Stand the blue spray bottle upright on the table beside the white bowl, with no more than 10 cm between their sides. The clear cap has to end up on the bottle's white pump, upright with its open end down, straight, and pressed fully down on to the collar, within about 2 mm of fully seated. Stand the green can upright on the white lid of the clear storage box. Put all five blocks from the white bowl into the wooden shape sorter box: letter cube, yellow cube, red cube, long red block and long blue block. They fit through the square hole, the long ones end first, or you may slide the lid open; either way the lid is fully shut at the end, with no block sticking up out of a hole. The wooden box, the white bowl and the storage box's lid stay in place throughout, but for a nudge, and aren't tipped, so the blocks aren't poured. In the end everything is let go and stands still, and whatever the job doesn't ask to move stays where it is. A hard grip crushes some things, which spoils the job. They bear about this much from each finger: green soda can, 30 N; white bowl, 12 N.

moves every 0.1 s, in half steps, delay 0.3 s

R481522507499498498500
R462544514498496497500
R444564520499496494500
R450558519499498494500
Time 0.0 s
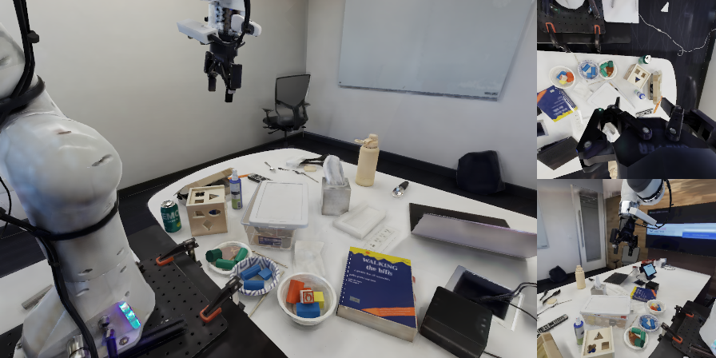C526 R465531444479597511438478575088e418448334

R449560517499498494500
R450560519499498494500
R447566521500498493500
R457554517499500494500
R454558517499498494500
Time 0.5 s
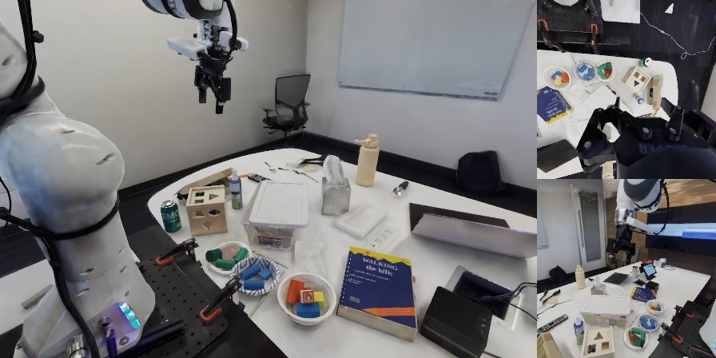C526 R456541447481598509434481573088e418448336

R452560518499498494500
R447566521499498491500
R457556517499498491500
R455558518499498491500
R455560518499498491500
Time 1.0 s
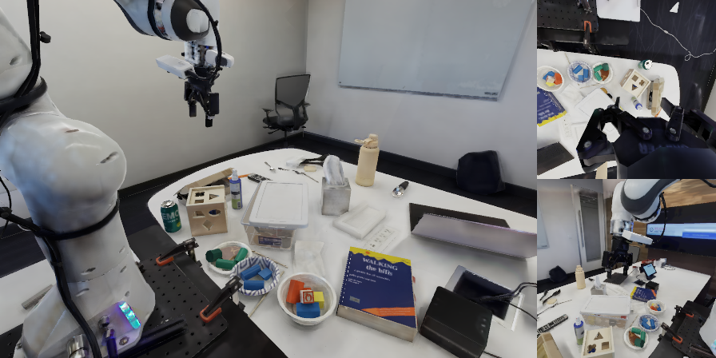C526 R446552450483598507432483571088e418448339

R451568520498498489500
R463556516496498490500
R459558518496498490500
R459560521498496492500
R451568523498496489500
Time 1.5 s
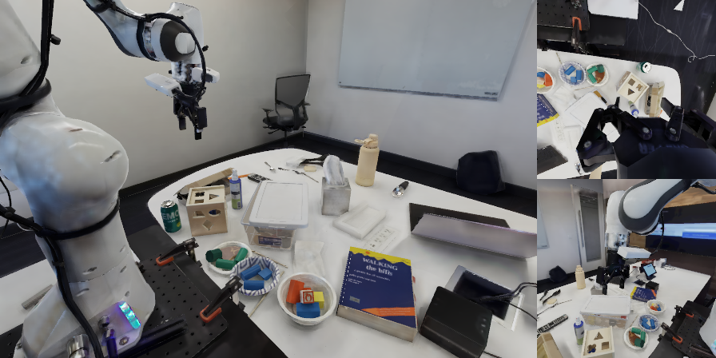C526 R436563454486599506430486570088e419448344

R460558520499498491500
R458560519498498492500
R454562521498496492500
R449568524499496491500
R458556523500496493500
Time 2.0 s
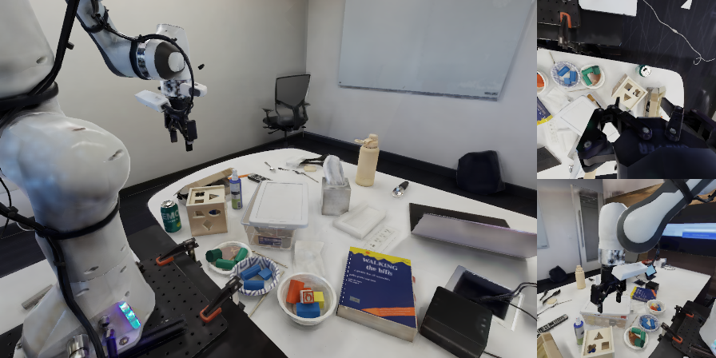C526 R426573457490599504427490568088e422449352

R455558525499498494500
R454562528499498494500
R448568534499496494500
R455556530
R455564530500498496500
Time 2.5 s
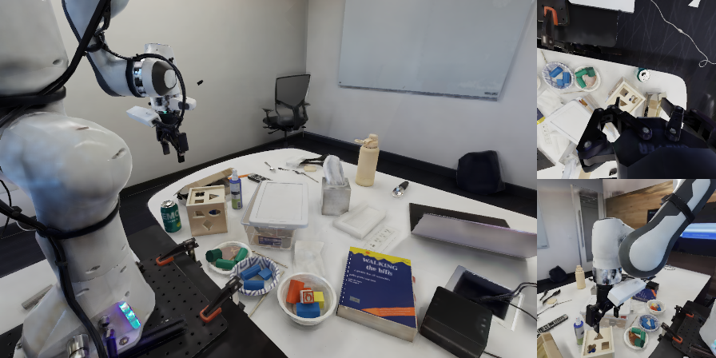C526 R418584459494600502425494566088e424451361

R461570531500498496500
R461578531499498494500
R470566528
R475574527
R481580526501500497500
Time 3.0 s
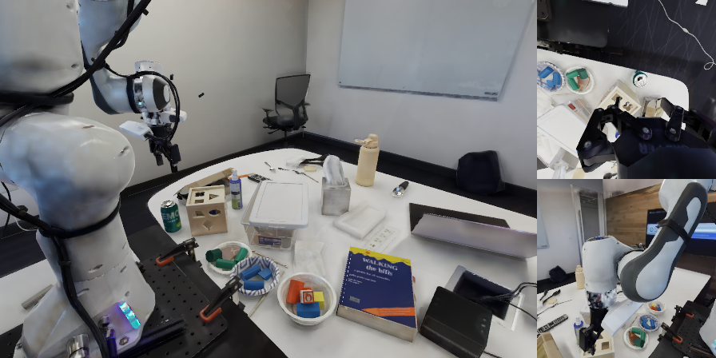C526 R409596462497600500423498564088e427456372

R482586525
R485574521
R489570521501500497500
R495560519
R500552519
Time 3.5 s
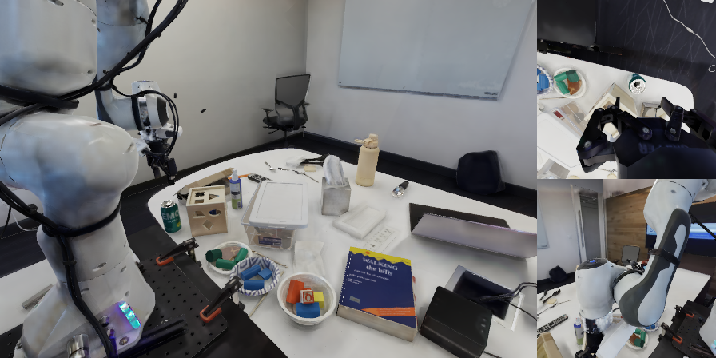C526 R404609463498600499422499563088e429463384

R502544518
R502536515
R504530514
R504526514
R503522512
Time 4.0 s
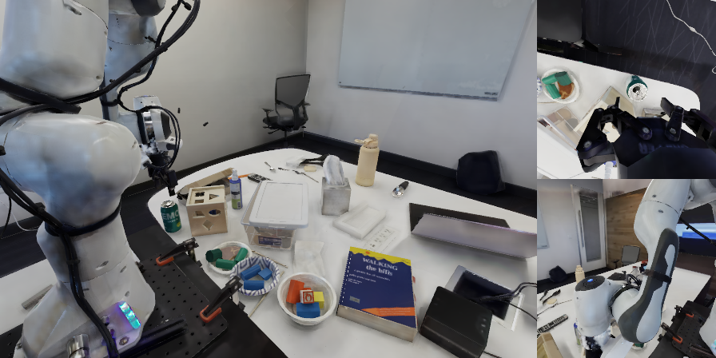C526 R402620464499600498422500562088e429469392

R503522512
R503522512
R503518512
R505512511
R505506511
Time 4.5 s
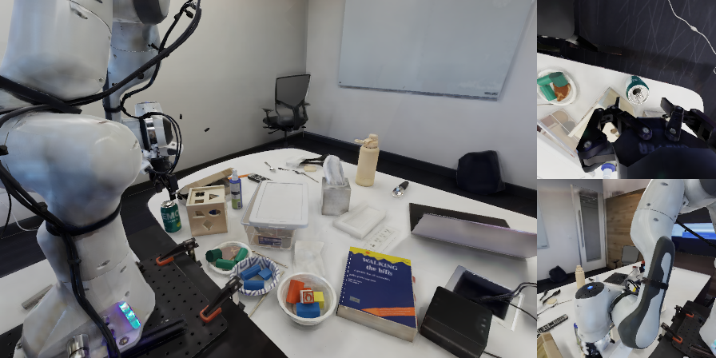C526 R402624465499600498422500563088e428472395

R505502511
R505500511
R505500509
R504500507
R503502505
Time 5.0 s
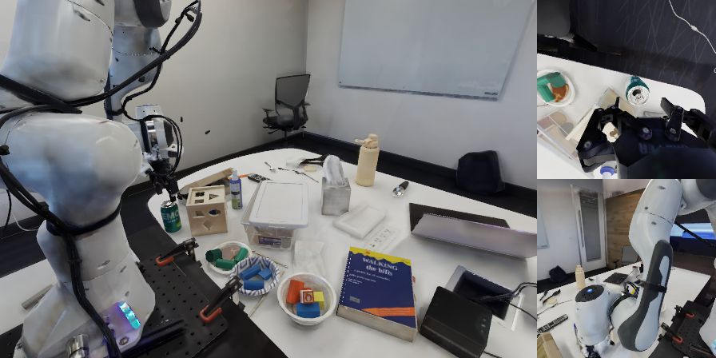C526 R402626465499600498422500563088e428473396

hold
hold
hold
hold
hold
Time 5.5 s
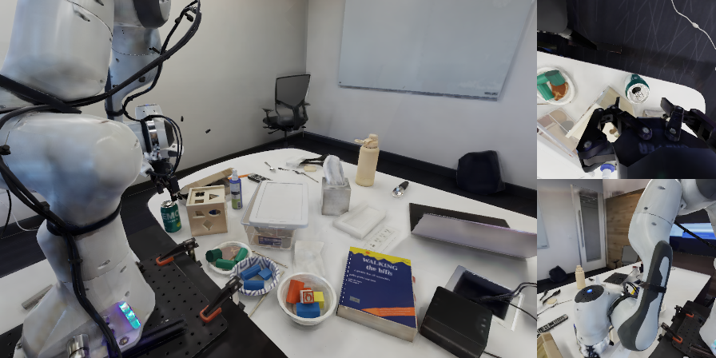C526 R402626466500600499422500563088e428473396

hold
R499508498500512500500
R498518497500526500500
R495534496500536500500
R494546494500540500500
R492560495500530500500
R494572499498518501500
R496556500498510501500
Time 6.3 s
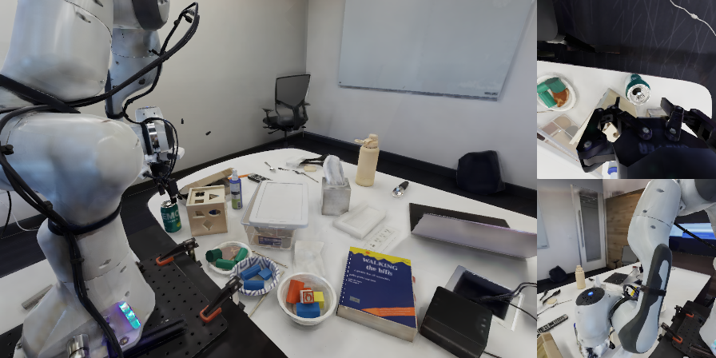C526 R402629466500600500430500571088e427475398

R498536504
R499516506
R499502506
R499496503501502502476
R500496500501502502476
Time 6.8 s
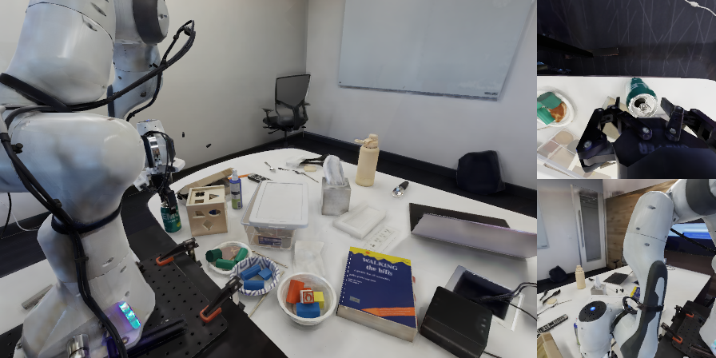C526 R402639465501600500437501578088e423481403

R499496498500502500479
R501498497498502501489
R500498496
R500498496
R500498496
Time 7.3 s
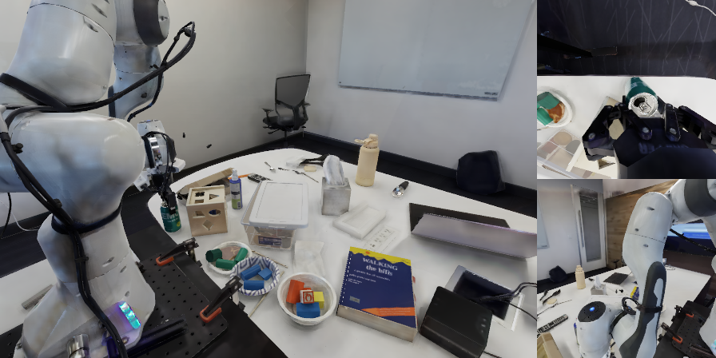C526 R402639466500600500438500578064e423481403

R500498496
R500498496
R500498496
R500498496
R500498496
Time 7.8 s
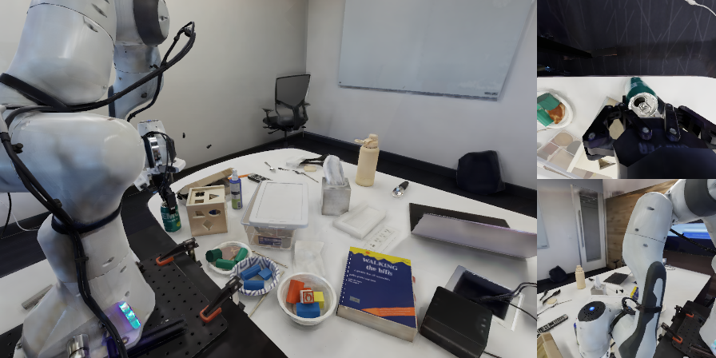C526 R402639466500600500439500579064e423481403

R500498496
R500454496
R500410496
R501368497
R507340496
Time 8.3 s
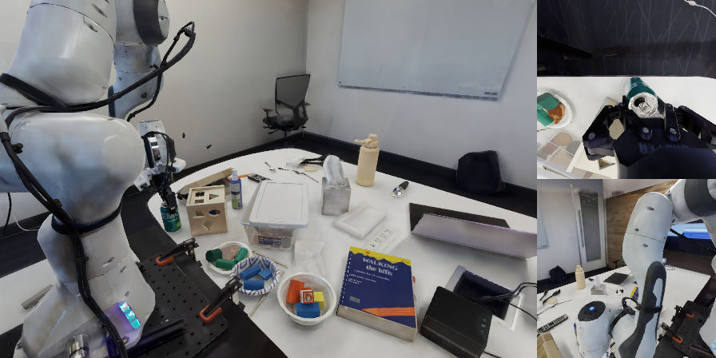C526 R402639466500600500438500579064e423481403

R512330493
R514332489
R515336486
R513340487
R513386487
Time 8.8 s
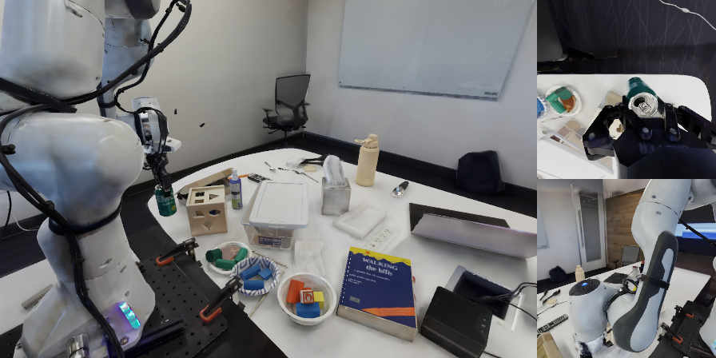C526 R400617467499600499438500579064e425469392

R513432490
R512472493
R511494495
R509500499
R508498505
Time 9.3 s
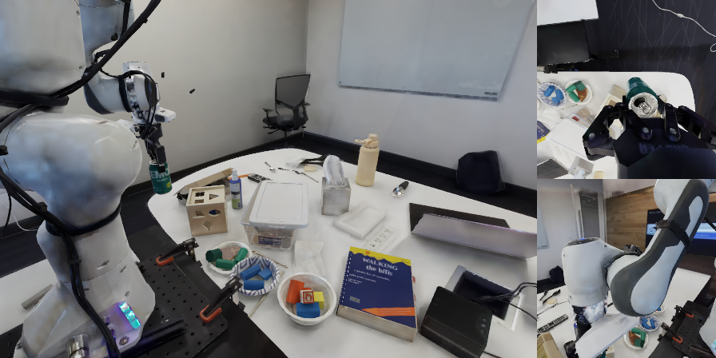C526 R400595466500600499438501578064e424458376

R506496506
R502496508
R500496507
R499496506
R499496506
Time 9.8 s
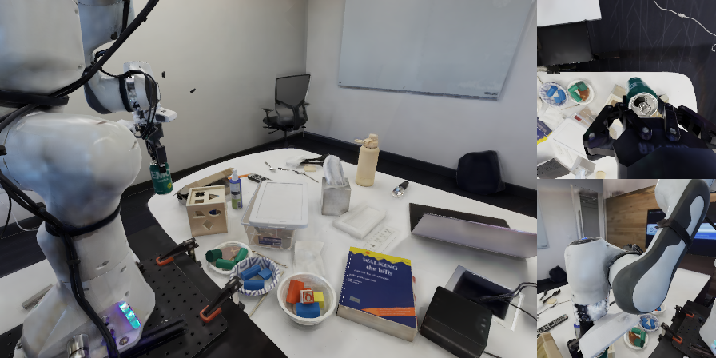C526 R402595465500600498438501578064e424457375

R499498506
hold
hold
hold
hold
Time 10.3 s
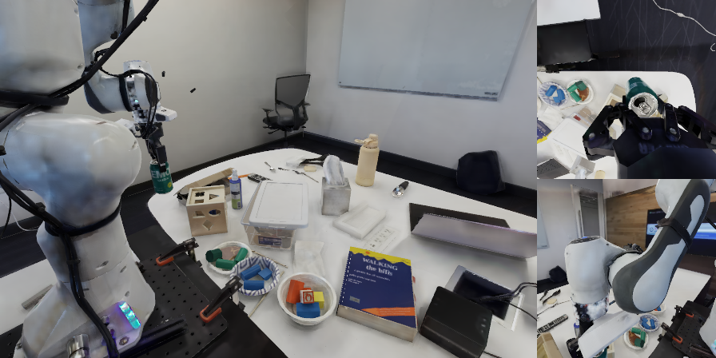C526 R402594465500600499438500579064e424457375

hold
R530502503
R560504506
R589504507
R578506504
R579506503
R578506501
R586508503
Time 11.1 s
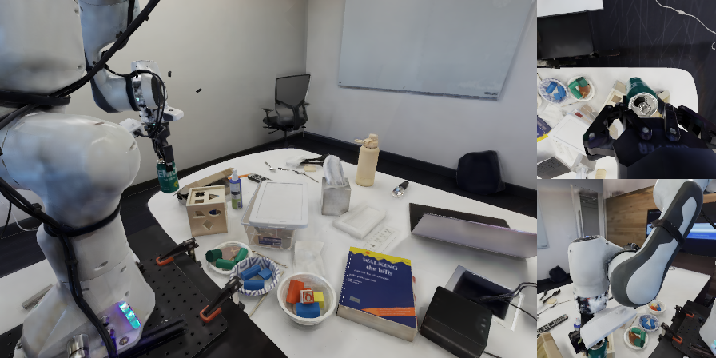C526 R409594466500600499438500579064e426457375

R569508502
R572508503
R573508504
R584510507
R568510508
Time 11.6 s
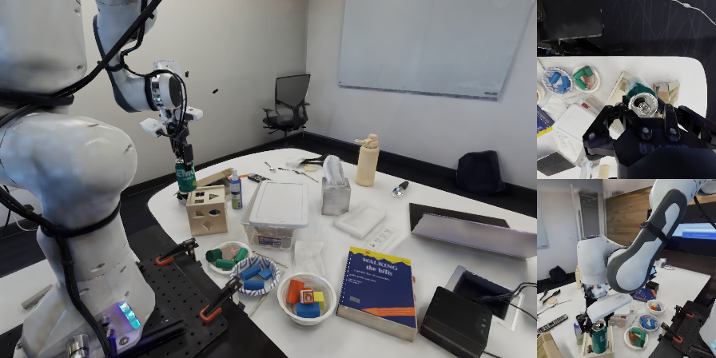C526 R424595467500600500438501579064e430457375

R572510510
R574512513
R585514516
R569516516
R572516517
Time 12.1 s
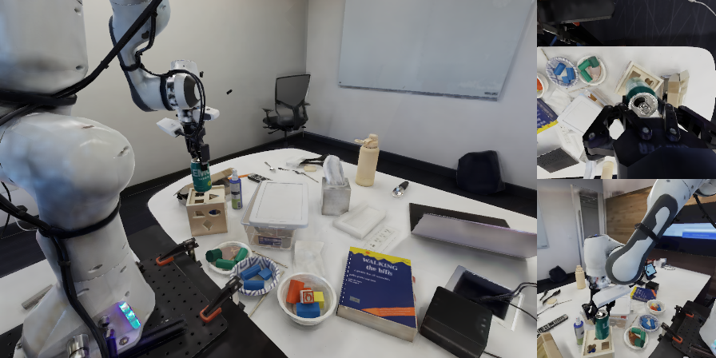C526 R437595467501600500438501579064e433457374

R574518518
R586518518
R569516514
R574518513
R577518514
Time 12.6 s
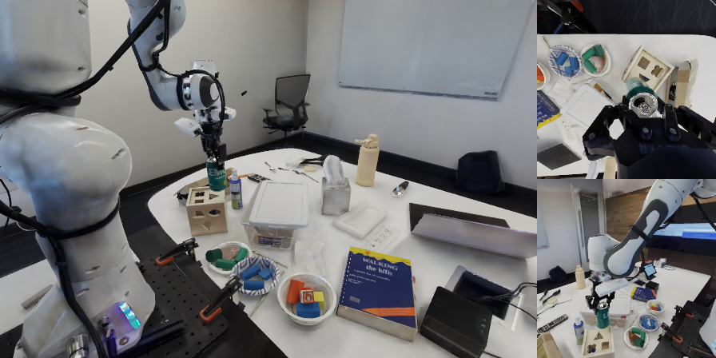C526 R453595469501600501438500579064e437458375

R587516515
R568516512
R573516512
R576518512
R587518512
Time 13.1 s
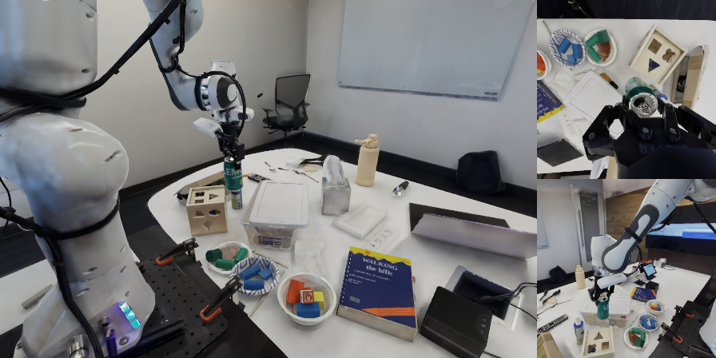C526 R468596470501600502438499579064e442461377

R570518511
R575518511
R577520511
R587518512
R570518511
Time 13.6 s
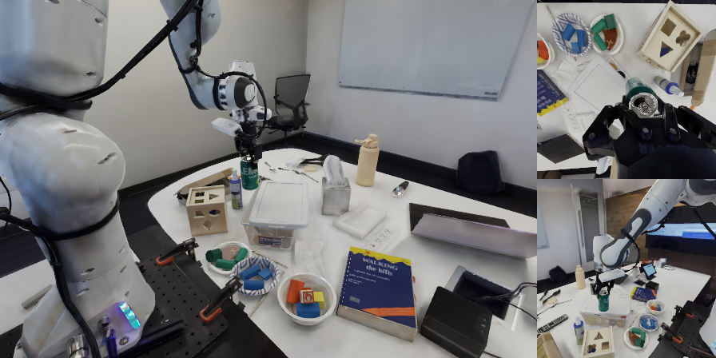C526 R483596471501600502438499579064e448464379

R575520511
R578520513
R583520513
R571520513
R560530510
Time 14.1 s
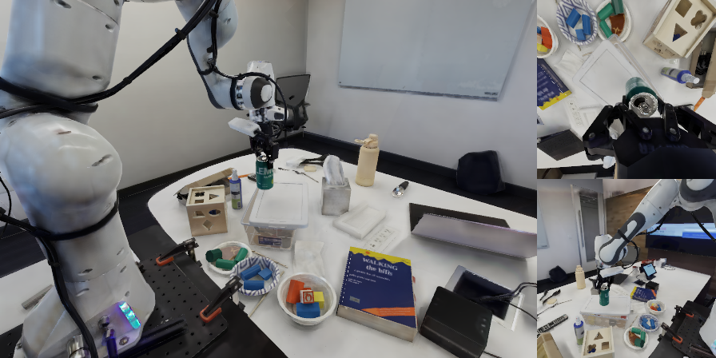C526 R497597472501600502438499579064e453467381

R547538511
R539542509
R530538507
R520538506
R512536504
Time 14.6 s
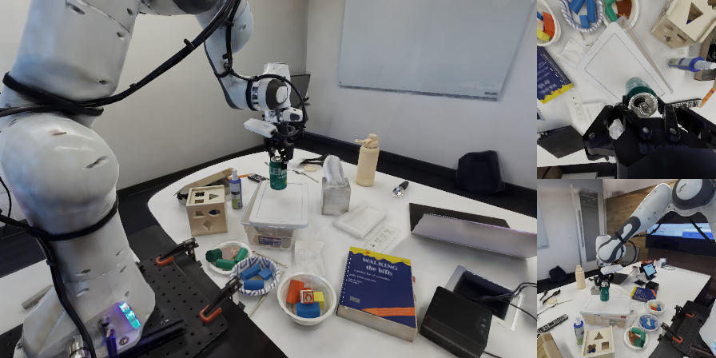C526 R509598474501600502438499579064e458472383

R507536503
R505536504
R507536503
R507536503
R507532503
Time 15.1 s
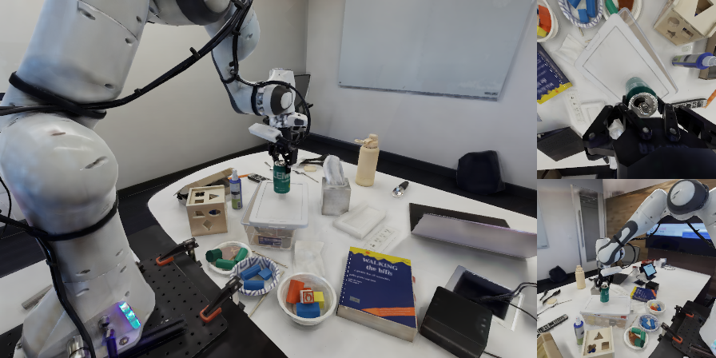C526 R512603474500600501438499579064e461475385

R507528503
R508522505
R508518505
R508516505
R508516505
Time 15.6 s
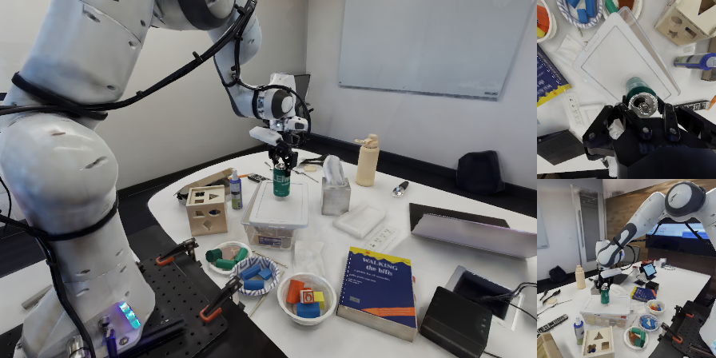C526 R511606474499600500438500579064e462477386

R505516504
R502512503
R500508504
R498502504
hold
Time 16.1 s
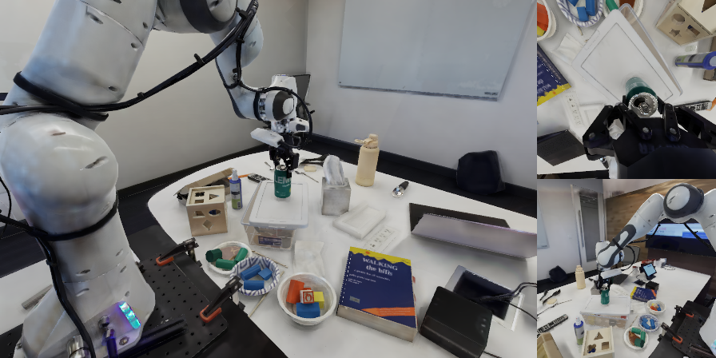C526 R513607474500600500438500579064e462478387

hold
hold
hold
hold
hold
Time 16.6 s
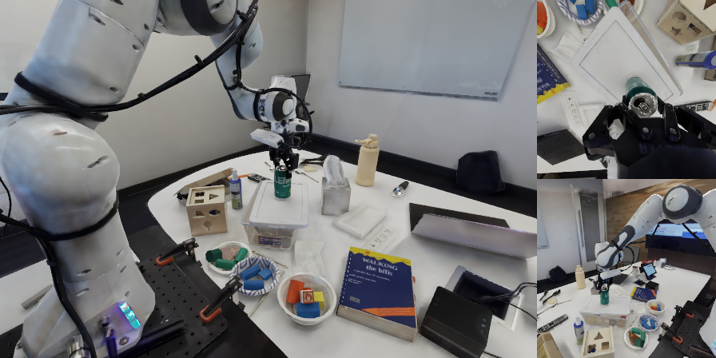C526 R513608475500600500438500578064e462479388

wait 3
R498500497500500500524
R498500497500500500524
R498500497500500500521
R499496498500500500512
R500494500
R500494500
R500494500
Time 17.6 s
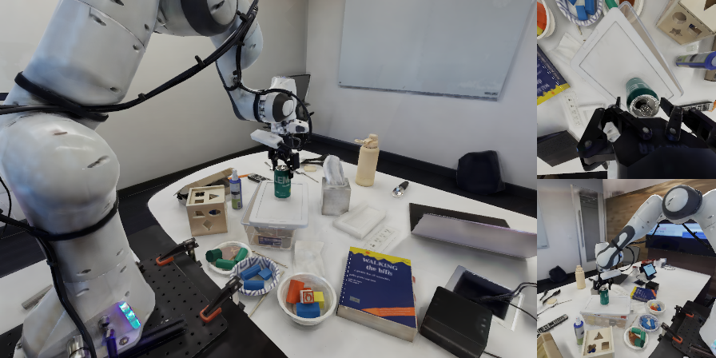C526 R512609475500600499438500578086e462479388

R500494500
R500494500
R500494500
R500494500
R500496500
R499450498
R499404498
R470400493
R438412487
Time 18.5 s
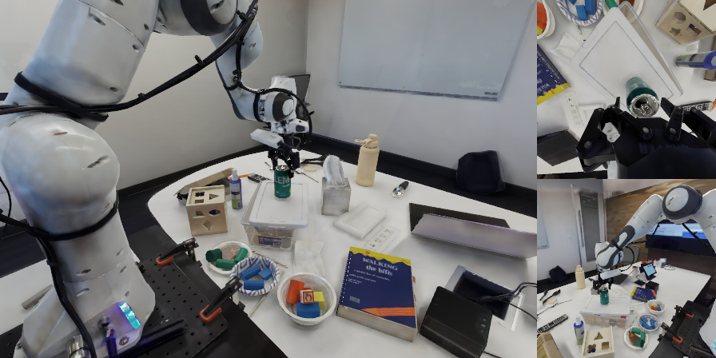C526 R512608475500600500438500579088e462478388

R416442479
R401478472497504502500
R394500469497510502500
R393512472498512501500
R421510478500510500500
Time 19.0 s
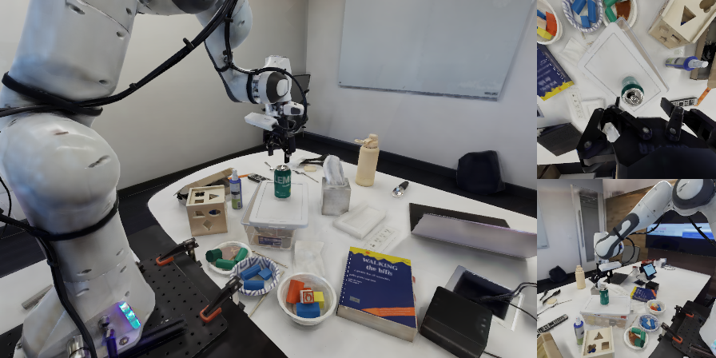C526 R507593476500600501437499578088e456471383

R425514481502514499460
R423516482502518499460
R413520481502522499460
R428516486501518497460
R425516485501520497460
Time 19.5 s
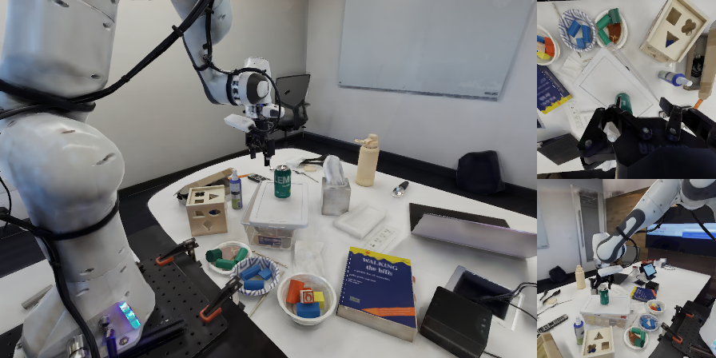C526 R490595472499600499441500581079e450466381

R423518486501522497460
R417522483501526497460
R433518487501520497466
R431518486501520497476
R430518485502522496486
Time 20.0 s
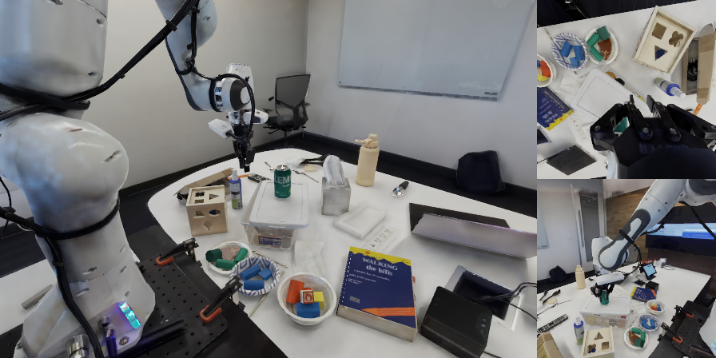C526 R475599470499600499451500587029e445463380

R421522485502526496500
R436516488502520496500
R433518487501520497500
R432518485501522497500
R428520486502524496500
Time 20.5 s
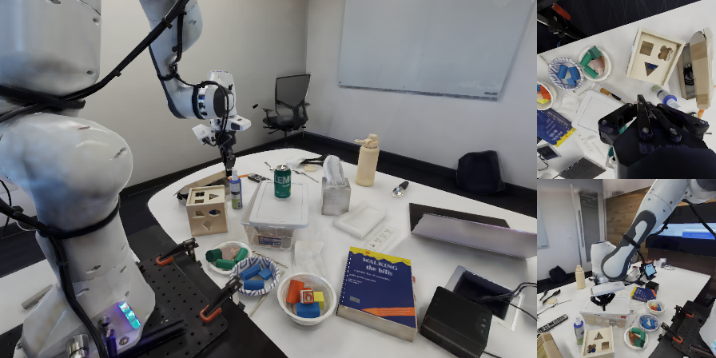C526 R460603468499600499462500593000e441462381

R439516488502520496500
R444514490502516496500
R455512492502514496500
R463510492502514496500
R470508493501512497500
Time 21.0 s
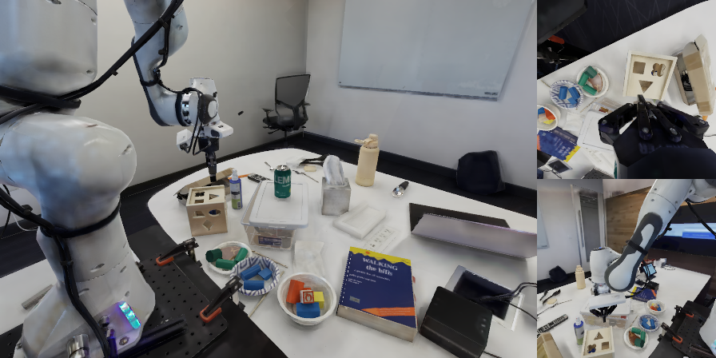C526 R446607466498600499473500596000e436462382

R475508494501512497500
R482506497501510497500
R483504499502508496500
R484506501502508496500
R484506501502506496500
